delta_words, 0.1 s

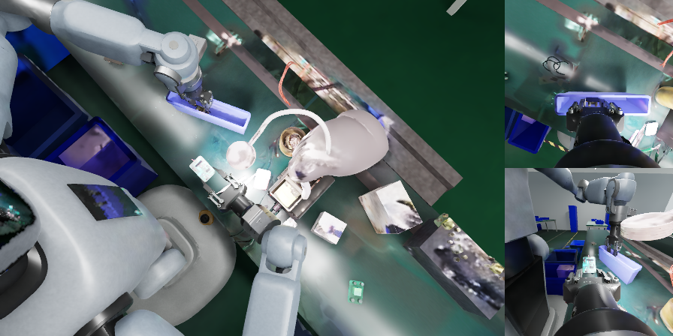R -120 890 151, -65 42 63, 69 0 72, 43. L -155 947 370, 3 100 -1, 93 -3 -36, 41. Camera 1010, 0 98 19, 100 0 0

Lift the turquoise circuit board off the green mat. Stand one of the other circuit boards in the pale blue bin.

R right 0 tipaway 0 close 28 L right 0 tipaway 0 close 22
